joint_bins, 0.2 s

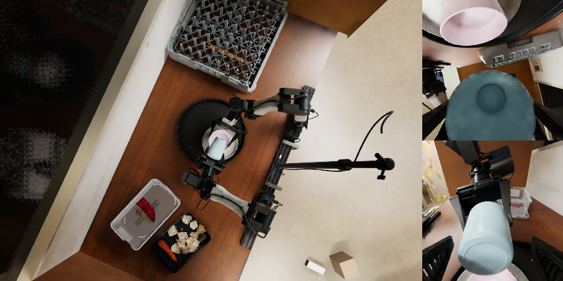R joints 18 106 42 54 -66 -7, 331 17 186, 11 99 -7, 99 -11 -3, 94. L joints -3 98 62 -35 63 -94, 328 78 171, 8 -91 -41, 97 -3 24, 76. Camera 317 151 1511, 4 -9 -100, -92 -39 0

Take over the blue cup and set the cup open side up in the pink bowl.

106 112 123 105 109 111 254 127 128 131 124 127 134 177
